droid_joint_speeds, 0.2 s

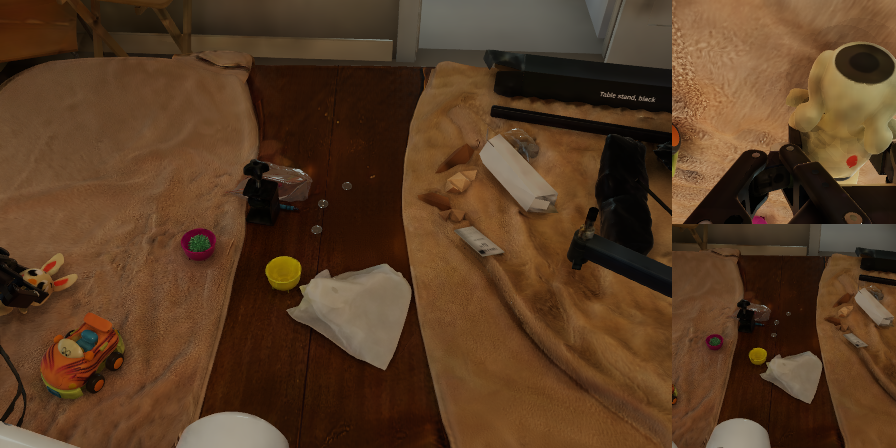R joints 69 54 -48 -103 15 144 94, 642 214 46, 28 -39 -88, 92 37 13, 51. Camera -206 -37 892, 68 -21 -70, -31 -95 -2

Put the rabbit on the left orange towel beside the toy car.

[-0.01, 0.00, 0.01, 0.00, 0.02, 0.01, -0.01, 0.00]
